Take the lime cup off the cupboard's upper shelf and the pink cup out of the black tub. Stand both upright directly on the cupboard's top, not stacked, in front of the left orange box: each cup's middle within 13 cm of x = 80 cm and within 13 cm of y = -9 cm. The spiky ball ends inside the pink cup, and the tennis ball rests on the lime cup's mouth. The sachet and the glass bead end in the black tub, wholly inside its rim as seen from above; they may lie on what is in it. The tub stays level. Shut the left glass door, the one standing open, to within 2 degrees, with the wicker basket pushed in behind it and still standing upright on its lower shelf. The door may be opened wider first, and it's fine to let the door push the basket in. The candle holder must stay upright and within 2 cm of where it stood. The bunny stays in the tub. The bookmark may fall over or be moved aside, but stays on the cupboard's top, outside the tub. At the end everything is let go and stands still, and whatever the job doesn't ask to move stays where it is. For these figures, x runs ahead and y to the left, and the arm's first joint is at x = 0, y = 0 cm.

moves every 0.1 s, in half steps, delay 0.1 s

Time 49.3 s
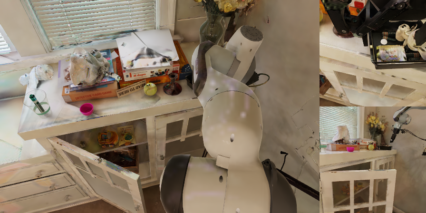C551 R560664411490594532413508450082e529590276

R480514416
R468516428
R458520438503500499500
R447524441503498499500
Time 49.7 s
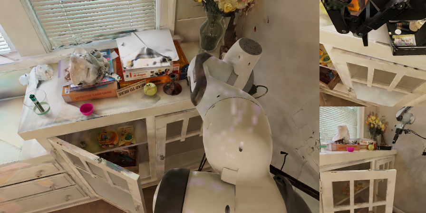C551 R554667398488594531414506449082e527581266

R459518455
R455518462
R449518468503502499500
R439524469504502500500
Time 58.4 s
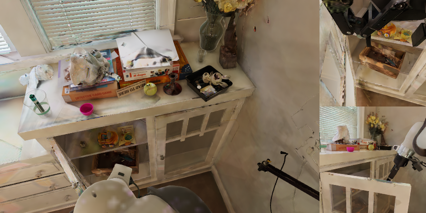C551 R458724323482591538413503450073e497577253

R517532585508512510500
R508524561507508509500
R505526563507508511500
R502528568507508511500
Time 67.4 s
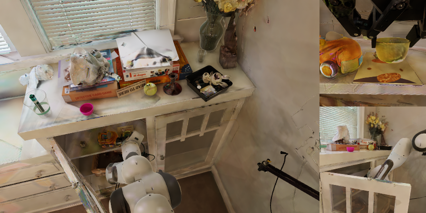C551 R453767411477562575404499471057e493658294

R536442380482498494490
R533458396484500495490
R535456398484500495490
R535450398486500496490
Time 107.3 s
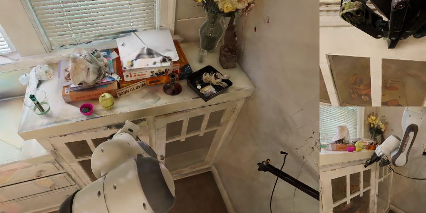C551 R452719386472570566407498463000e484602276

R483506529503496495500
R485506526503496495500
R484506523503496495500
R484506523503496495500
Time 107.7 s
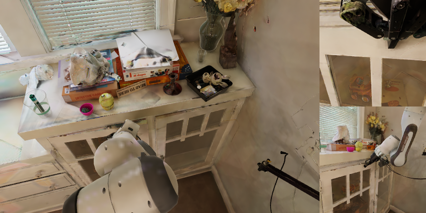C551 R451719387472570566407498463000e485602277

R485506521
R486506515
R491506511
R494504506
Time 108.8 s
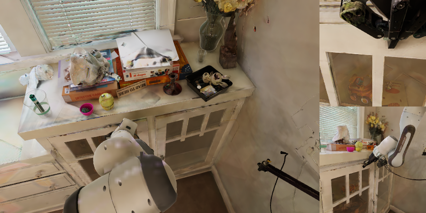C551 R449720389472570566408500461000e484604278

R523476414500500500540
R527474402497500501540
R528466401497500501540
R532460407497502501540
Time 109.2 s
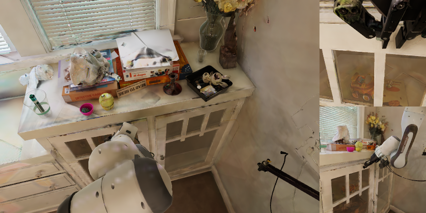C551 R450719384472568567408500461025e483602275

R532460414497502501540e522432450
R528462421497502501540e526436455
R525466426497500501531
R518472434496500502522
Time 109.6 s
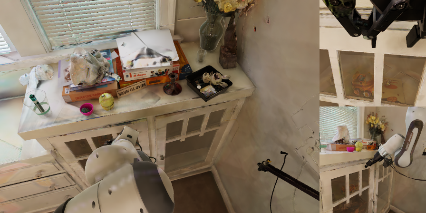C551 R453716377472568568408501461062e483597271

R517476440496500502513
R515478444
R512478444
R510478443
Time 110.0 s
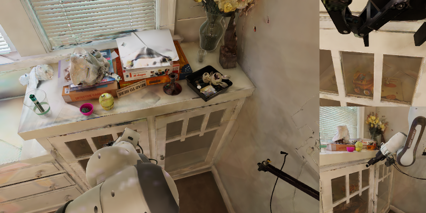C551 R454714374472569567408501461080e485594269

R512478444
R512480449
R513482454
R513484459
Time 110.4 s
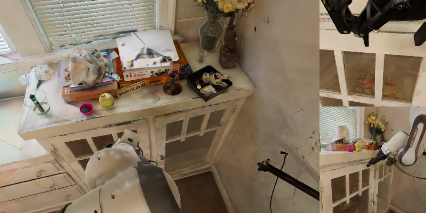C551 R454713372472569567408501461080e485592268

R512486463
R511486465
R512490468
R512496472
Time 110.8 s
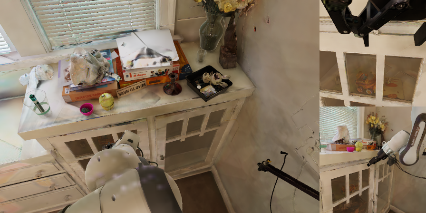C551 R454711370471568567408500461080e486591267

R509502480
R506504490
R503504499
R500504504
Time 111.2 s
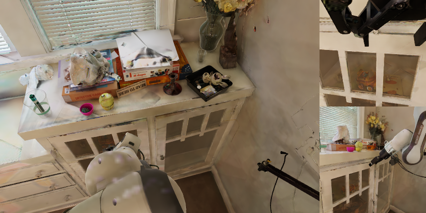C551 R456711366472569566408499461080e487589265

R499502506
R499502506
R497502505
R497502505
R497502505
R497502505
R497502505
R498504503
R498504503
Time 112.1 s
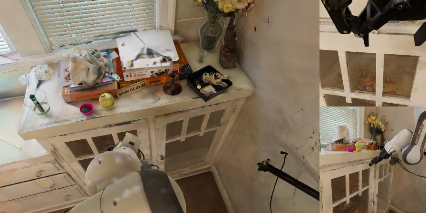C551 R456710366472569567408499461080e487589265

R499504502
R499504502
R499504502
hold
hold
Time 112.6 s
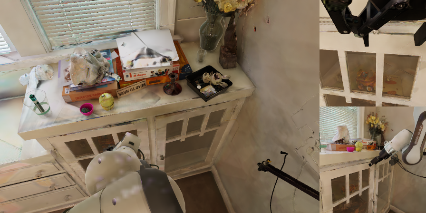C551 R456711367472569567408500461080e486589265

hold
hold
hold
hold
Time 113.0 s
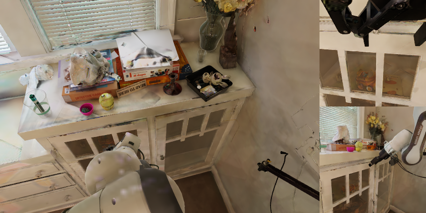C551 R455711367472569567408500461080e486589265

hold
hold
hold
hold
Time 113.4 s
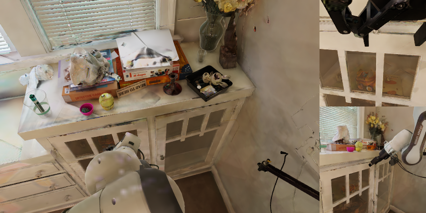C551 R455711367472569567408500461080e486589265

hold
hold
hold
hold
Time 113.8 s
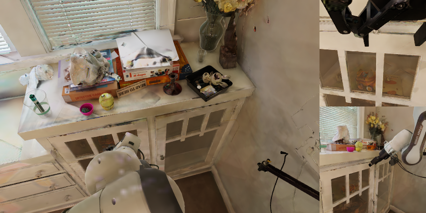C551 R455711367472569567408500461080e486589265

done
